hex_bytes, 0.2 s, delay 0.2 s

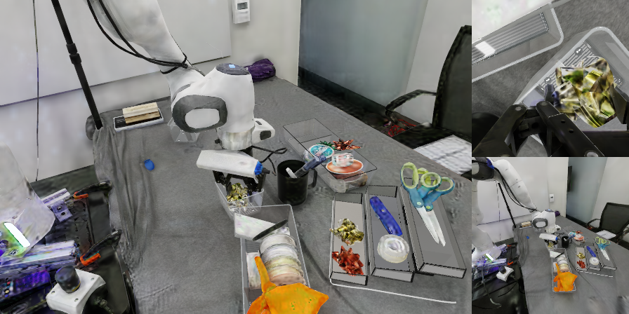R -26 570 649, -1 100 0, -93 -1 37, 55. Camera 618, -4 57 82, 100 7 0

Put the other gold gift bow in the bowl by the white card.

80080080080080080039C
